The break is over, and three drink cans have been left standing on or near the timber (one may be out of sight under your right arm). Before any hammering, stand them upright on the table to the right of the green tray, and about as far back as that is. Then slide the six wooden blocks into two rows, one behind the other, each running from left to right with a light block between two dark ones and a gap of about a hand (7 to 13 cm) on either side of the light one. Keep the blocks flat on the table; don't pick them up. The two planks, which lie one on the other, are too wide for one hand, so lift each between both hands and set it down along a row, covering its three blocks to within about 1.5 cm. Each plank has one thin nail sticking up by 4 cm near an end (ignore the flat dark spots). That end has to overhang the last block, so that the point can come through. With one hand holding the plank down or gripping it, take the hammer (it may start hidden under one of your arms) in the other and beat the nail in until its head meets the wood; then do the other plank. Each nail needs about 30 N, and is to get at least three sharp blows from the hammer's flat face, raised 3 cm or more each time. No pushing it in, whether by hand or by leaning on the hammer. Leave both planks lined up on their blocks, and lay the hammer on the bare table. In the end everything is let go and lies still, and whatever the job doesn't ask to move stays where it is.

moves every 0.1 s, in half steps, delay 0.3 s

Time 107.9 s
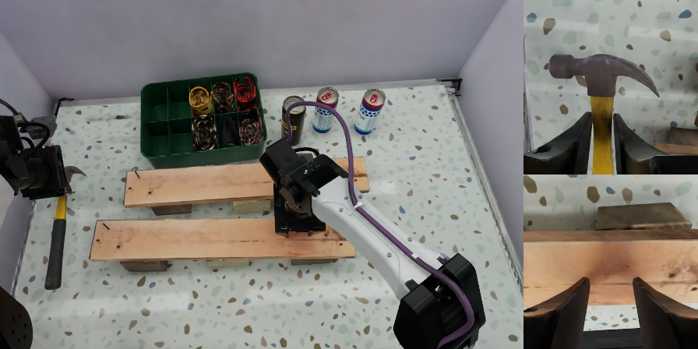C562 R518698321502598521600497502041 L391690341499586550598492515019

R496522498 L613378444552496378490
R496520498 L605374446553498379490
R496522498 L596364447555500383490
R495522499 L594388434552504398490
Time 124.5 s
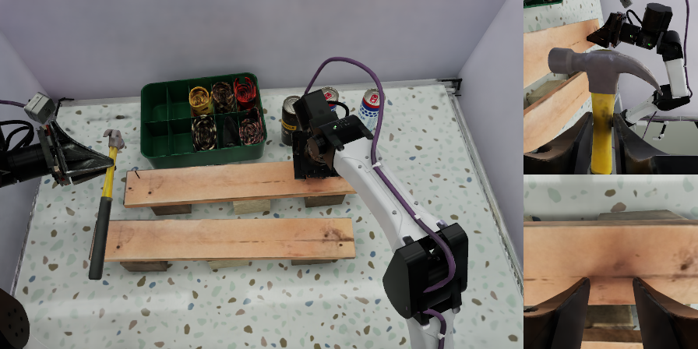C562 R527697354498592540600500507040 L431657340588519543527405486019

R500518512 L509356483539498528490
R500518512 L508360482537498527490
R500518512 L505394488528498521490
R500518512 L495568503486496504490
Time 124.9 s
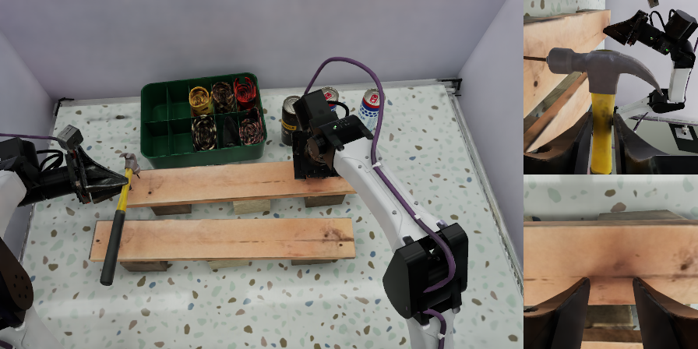C562 R527697354498592540600500507040 L430676341590518539518402503019

R500518512 L484732521445496488490
R500518512 L483744523441494486490
R500518512 L485686518455496494490
R500518512 L496550505488496507490
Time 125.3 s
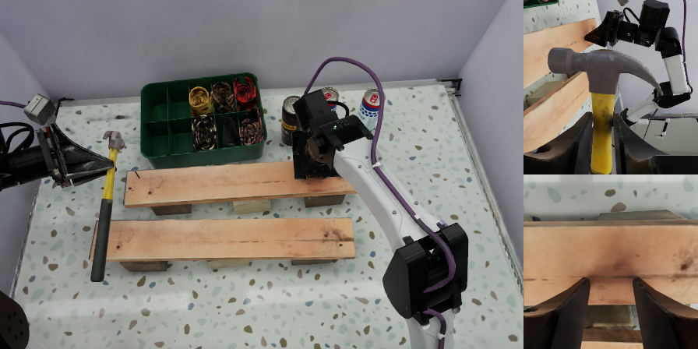C562 R527697354498592540600500507040 L431657339589517543526405484019

R500518512 L499472503503496517490
R500518512 L498472504503496517490
R500518512 L498476504502496515490
R499518510 L498494504495496512490
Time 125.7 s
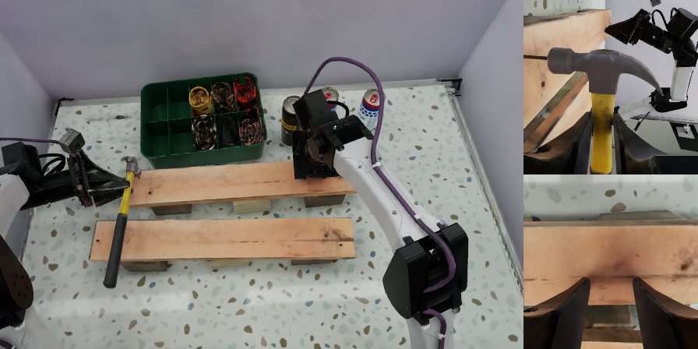C562 R527697354498592540600500507040 L430680341591517539517401503019

R500518512 L498514501489496509490
R500518512 L498520501488496507490
R500518512 L498520501488496507490
R500518512 L498520501489496509490
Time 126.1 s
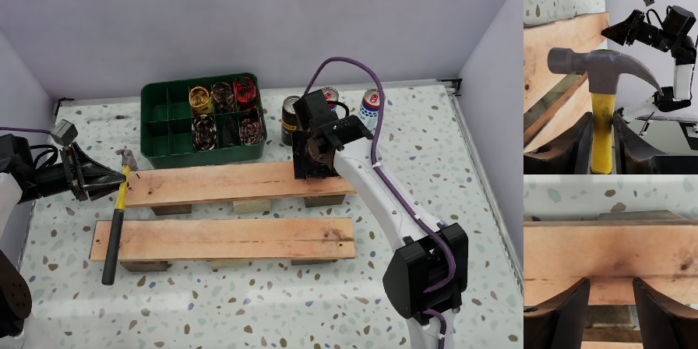C562 R527697354498592540600500507040 L430674341590517540520402497019

R500518512 L500516500492498507490
R500518512 L500512500495498503490
R499518510 L502506499
R500518512 L502504499
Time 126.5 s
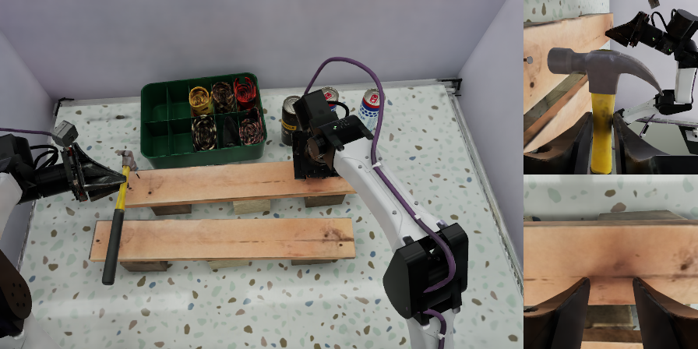C562 R527697354498592540600500507040 L430676341589521541522403501019

R500518512
R500518512
R500518512
R500518512
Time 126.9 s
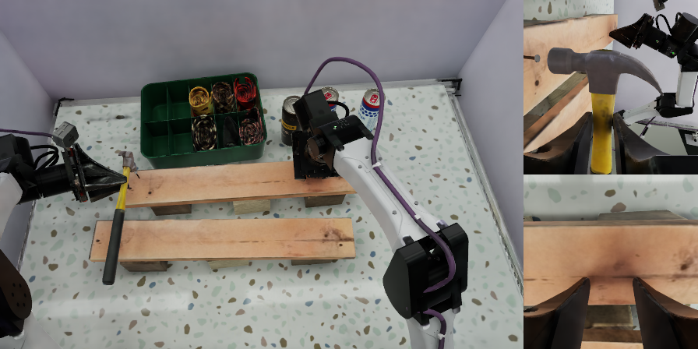C562 R527697354498592540600500507040 L430676341588523541523403504019

R499518510
R500518512
R500518512
R500518512 L509408488519504505490
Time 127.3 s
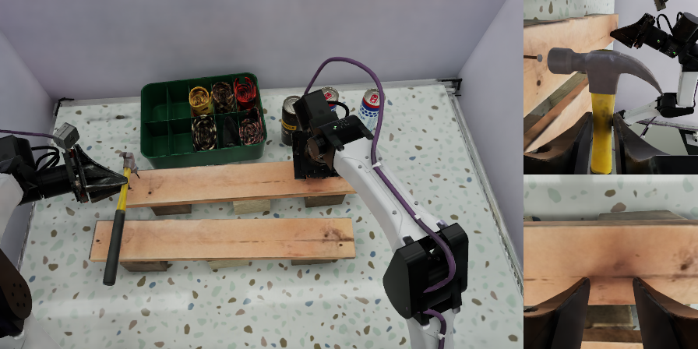C562 R527697354498592540600500507040 L430677341588523541524403503019

R500518512 L518318478539506512490
R500518512 L516322479539506512490
R499518510 L512358484536504510490
R500518512 L498556497489502493490
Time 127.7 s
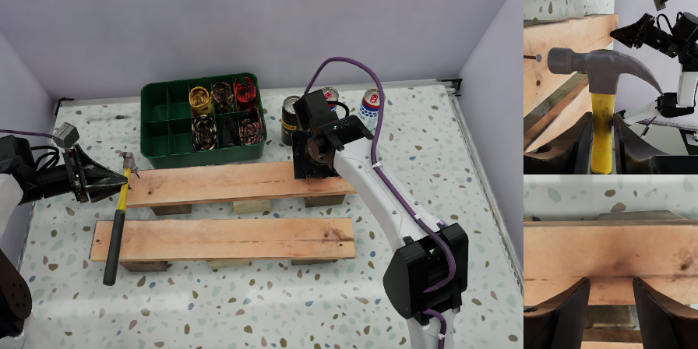C562 R527697354498592540600500507040 L430675341588523541524403503019

R500518512 L483742519444500475490
R499518510 L481752527440498477490
R500518512 L482688522460498486490
R500518512 L498456497519500510490
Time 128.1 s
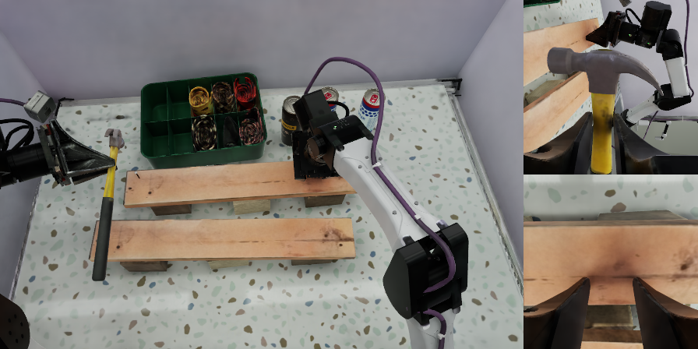C562 R527697354498592540600500507040 L432656339588520543528405487019

R499518510 L508296482556500530490
R499518510 L508300482554500526490
R499518510 L506338487545500518490
R500518512 L496554505493500495490
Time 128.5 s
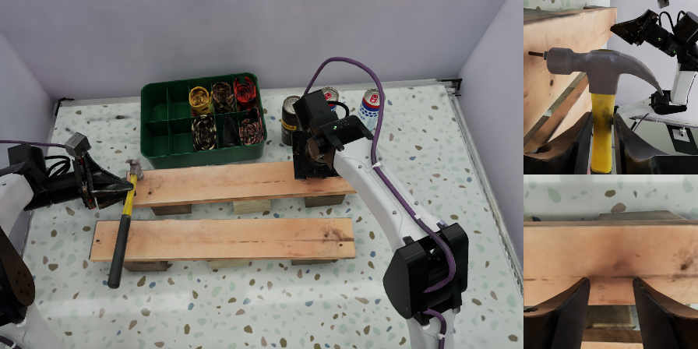C562 R527697354498592540600500507040 L431681340590521538519402508019

R500518512 L483754526440498477490
R500518512 L480768533435498475490
R499518510 L483694519454496485490
R499518510 L491514508498498501490
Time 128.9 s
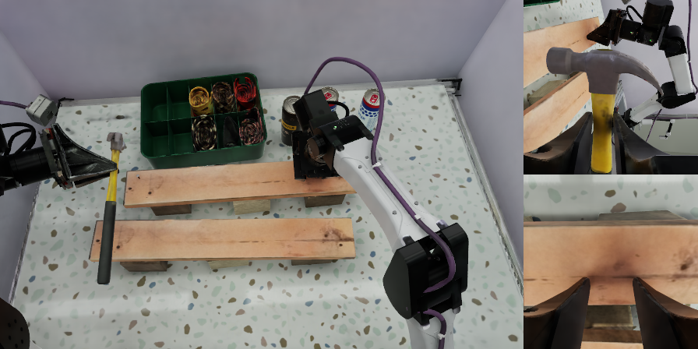C562 R527697354498592540600500507040 L432659338588519543528405484019

R499518510 L494418506516498516490
R499518510 L493420504515498514490
R499518510 L494432506512498509490
R499518510 L497464502506498506490
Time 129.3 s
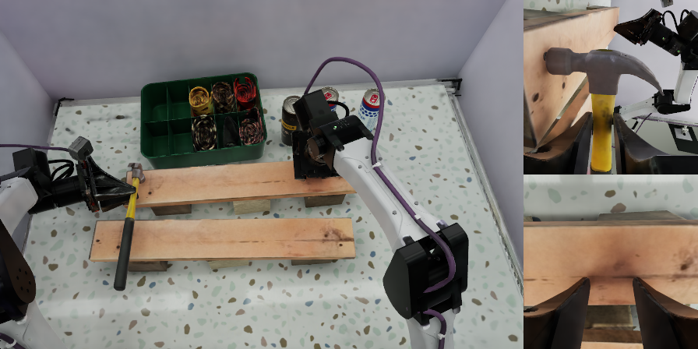C562 R527697354498592540600500507040 L431686340591519538517402508019

R499518510 L497492502
R500518512 L497500502
R500518512 L497500502
R500518512
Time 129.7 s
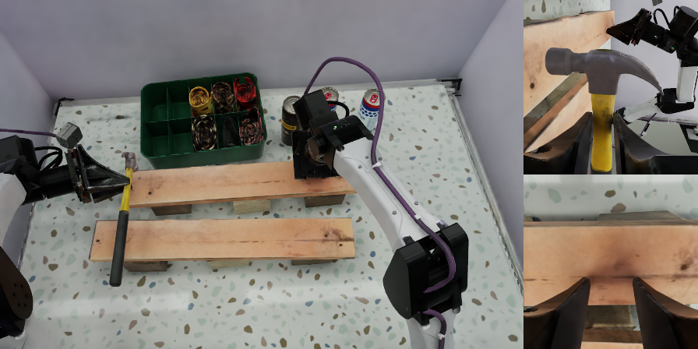C562 R527697354498592540600500507040 L431677341590520540522402500019

R499518510 L497498502
R499518510 L497498502
R499518510 L497496502
R499518510 L497496502
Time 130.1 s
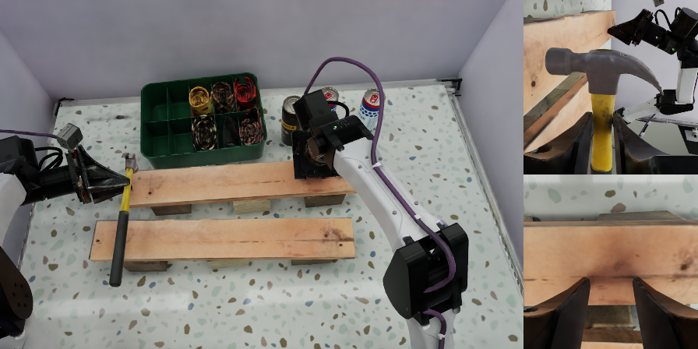C562 R527697354498592540600500507040 L431677341589521540522403502019

R499518510
R499518510
R500518512
R500518512
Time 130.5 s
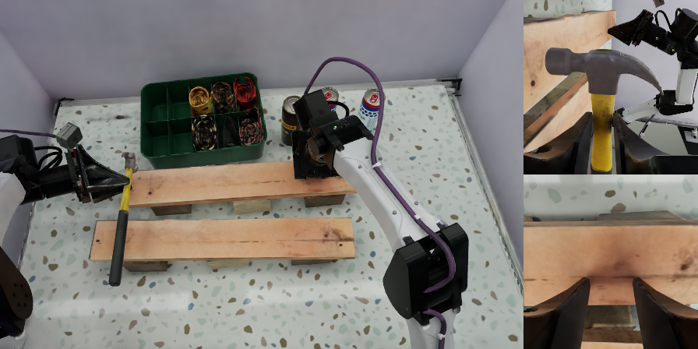C562 R527697354498592540600500507040 L431677341589522540523403503019

R499518510 L503456494517506509490
R499518510 L507412484533510518490
R499518510 L505416485532510516490
R499518510 L506440483525506511490
R499518510 L501582490489504497490
R499518510 L492714507456500484490
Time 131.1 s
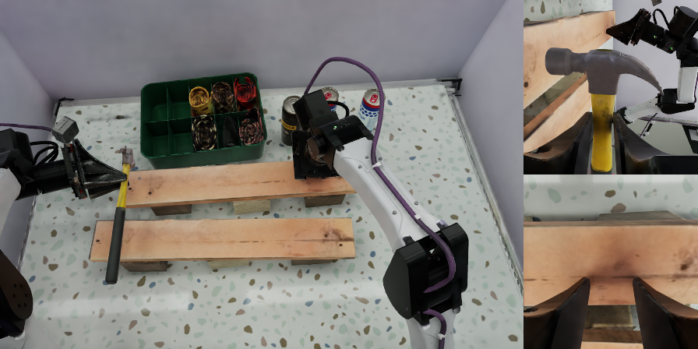C562 R527697354498592540600500507040 L431671341589523540526404497019

R500518512 L492716509456500484490
R500518512 L494670506467500487490
R499518510 L505516493503502501490
R499518510 L507430489523500519490
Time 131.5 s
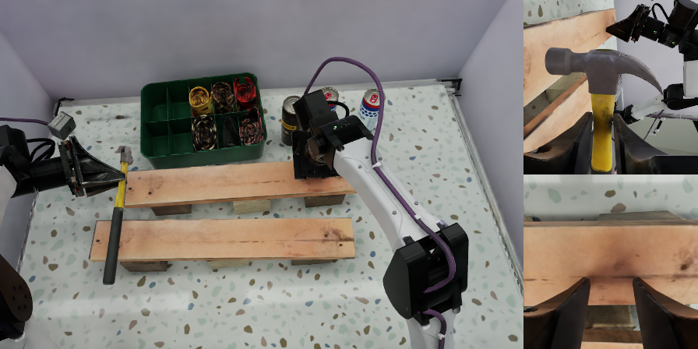C562 R527697354498592540600500507040 L430677341590523538526403498019

R499518510 L506432490521500520490
R499518510 L507440492519500512490
R499518510 L507472492507502505490
R499518510 L505506497
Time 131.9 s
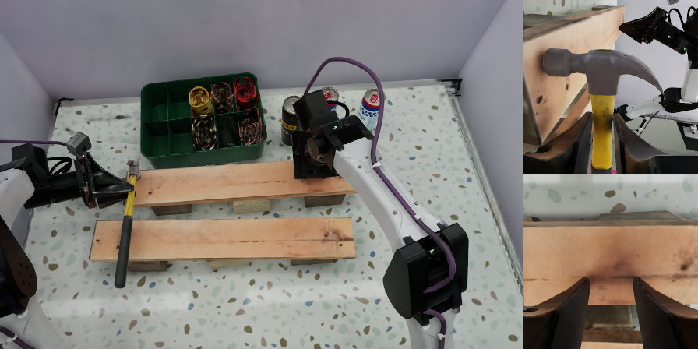C562 R527697354498592540600499507040 L430684341590522537522403503019

R499518510 L505514497
R499518510 L504512500
R499518510 L504512500
R499518510 L504512500
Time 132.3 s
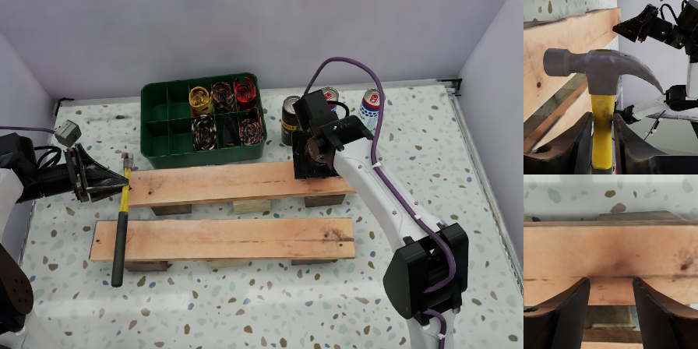C562 R527697354498592540600499507040 L430677341589523538527404496019

R499518510 L503510501
R499518510 L500508500
R499518510
R499518510
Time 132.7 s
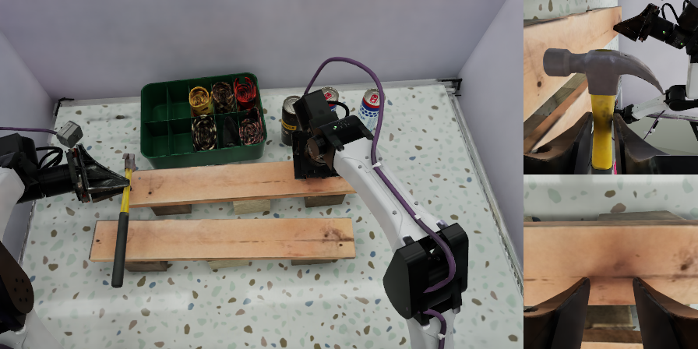C562 R527697354498592540600499507040 L431678341590523538526404497019

R499518510
R499518510
R499518510
R499518510
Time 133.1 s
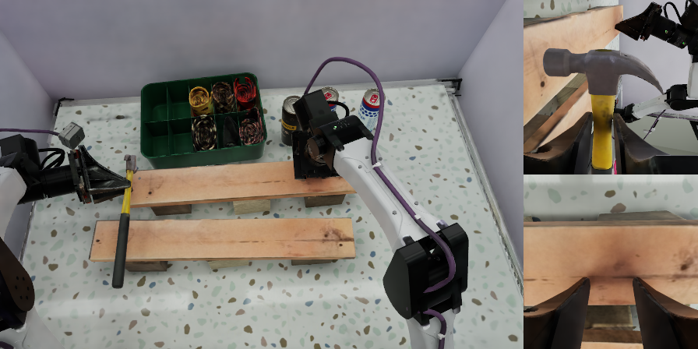C562 R527697354498592540600499507040 L431679340590524537526404497019

R498500517505500501500 L471524498494498529490
R497482523509500504500 L442550496485498557490
R500444512509500504500 L415556501485496582490
R503406501509500504500 L402556501485496594490
R518390455509500504500 L386552503487494602490
R532386415511500503500 L376548509489492605490
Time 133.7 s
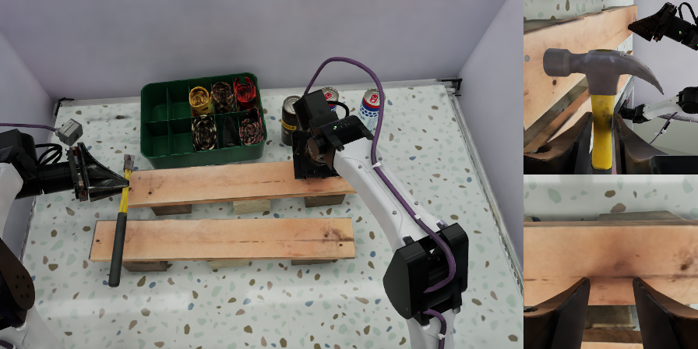C562 R527697354498592540600499507040 L428681342586536537540408498019

R543400378508500502500 L365546518491490609490
R543384383515500505500 L359546524495488611490
R528390417521502509500 L365554530496490609490
R518416439520500507500 L376564533496490604490
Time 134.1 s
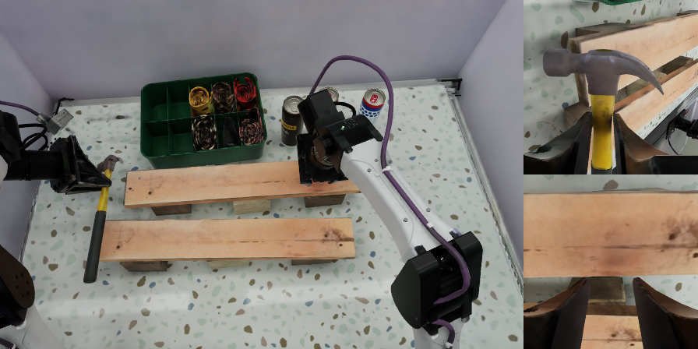C562 R531691346499593536600498507040 L414685344560571537576435501019

R506448466515500505500 L401578532499494586490
R499466487511500503500 L417590527500494572490
R495468503512502505500 L436592509497492550490
R494466506512502505500 L447580500497492534490
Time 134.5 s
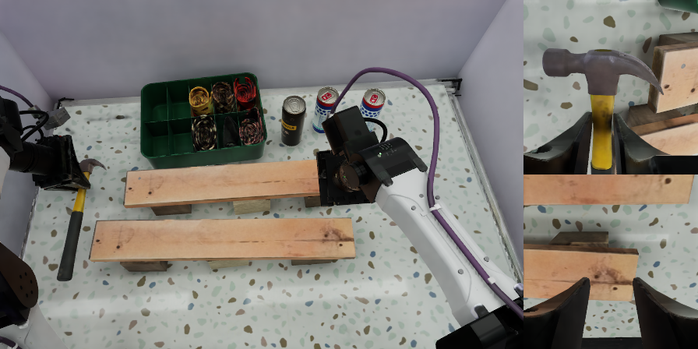C562 R537680330498592539600499508040 L400692347523591535596473505019

R494466506512502505500 L456548507503494526490
R494466506512502505500 L462522515506494522490
R494468506512502505500 L464508518508496521490
R497468506512502505500 L465504516507496519490
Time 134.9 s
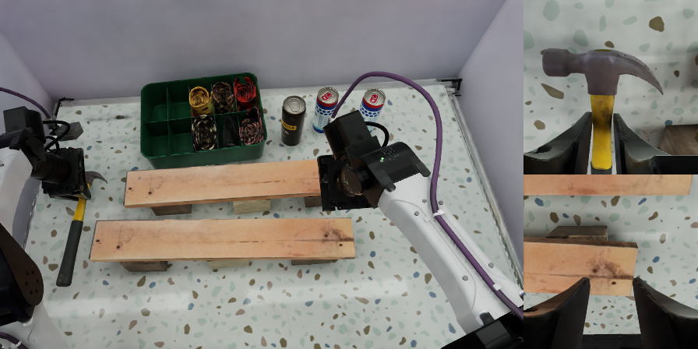C562 R538680329498592539600499508040 L396705345508595529599490506019

R498474508511502503500 L469504514506496518490
R498484508508502502500 L468504512506496518490
R499494510 L471504510505496516490
R496500509 L478506506503496512490
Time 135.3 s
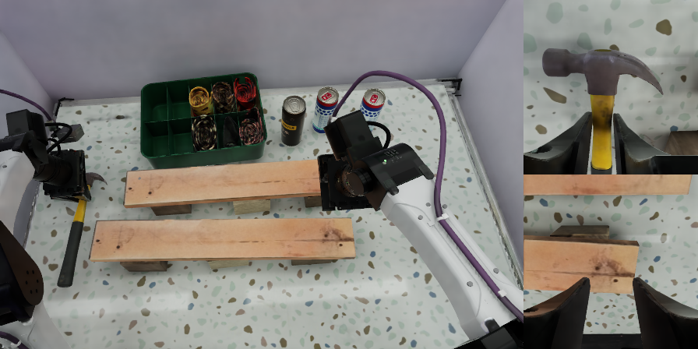C562 R537677329497591541600500508040 L395706346506595530599491507019

R497500506 L485504502501496509490
R499502505 L493500500
hold
hold
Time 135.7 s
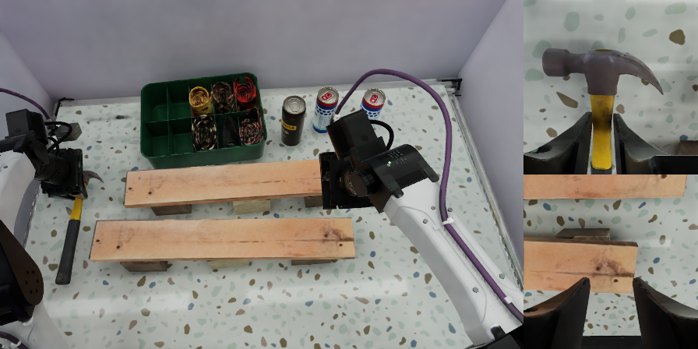C562 R537676329497590543600500507040 L392707347500595532600497508019

hold
L503498498
hold
L503498498
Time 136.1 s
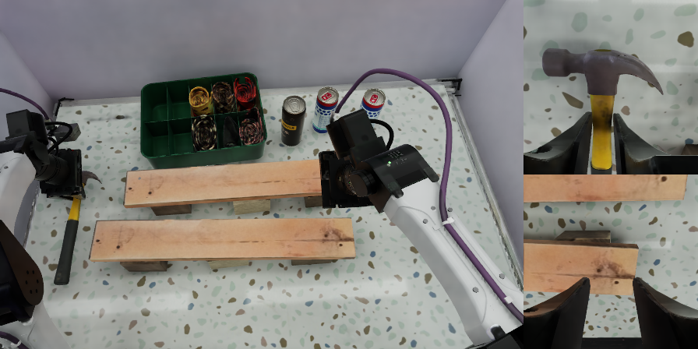C562 R537675330497590544600500507040 L391707347498595532600499508019

L503496501
L501494502
L501494502
L501496502
L501514502
L501534502
L501548502
L502556503
L500548507
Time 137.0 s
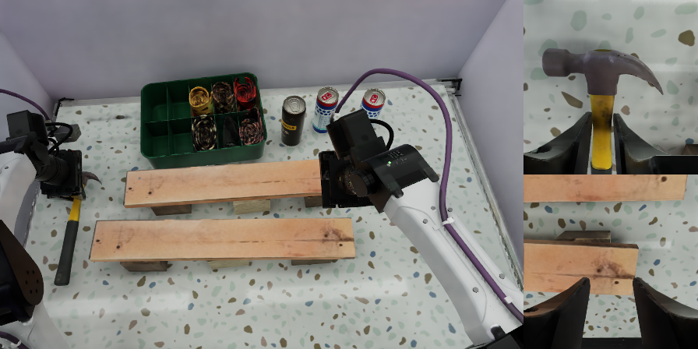C562 R537675330497590544600500507040 L391708347498595532600499508019

L499544510
L501534509
L500526507
L500520504499500498532
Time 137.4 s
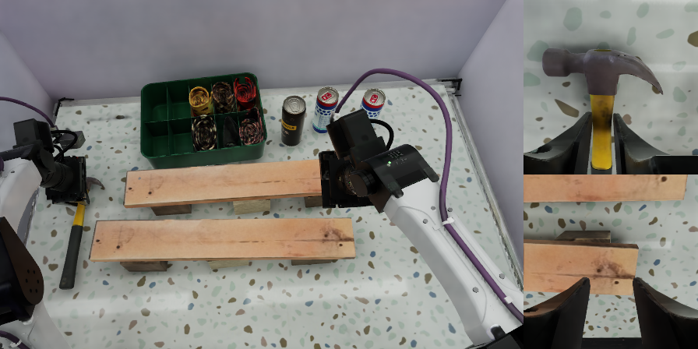C562 R537675330497590544600500507040 L391713346498595532600499508019

L499518503499500498532
L501518502499500498530
L502520496
L503520494
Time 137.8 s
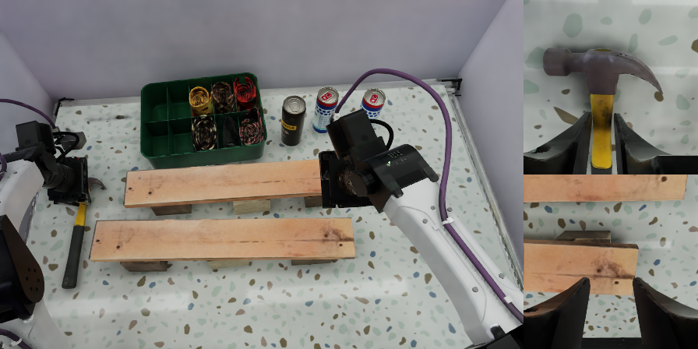C562 R537676330497590544600500507040 L391715347498594533600500508033

L504520491494500497500
L505520488494500497500
L506494490494500497500
L504464491
